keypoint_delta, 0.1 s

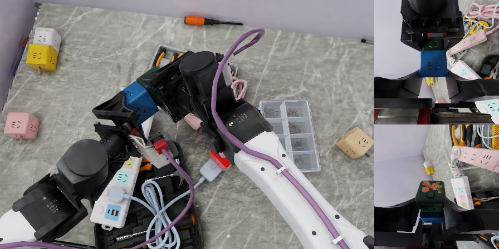R -71 565 263, -50 59 63, 38 81 -46, 58. L -119 561 214, 43 30 85, 34 82 -46, 60. Camera 787, 0 95 30, 100 0 0

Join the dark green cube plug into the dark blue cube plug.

R489500485485511476477489490 L500495495506479505516506490
